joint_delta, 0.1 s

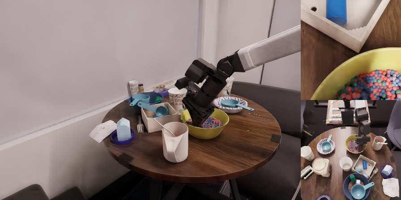R joints 14 130 105 -34 7 12, 513 121 46, 53 1 -85, 1 -100 -1, 14. Camera 214 619 391, 68 -63 -38, -70 -71 -8

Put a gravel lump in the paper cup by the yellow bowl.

R501515506489508503490
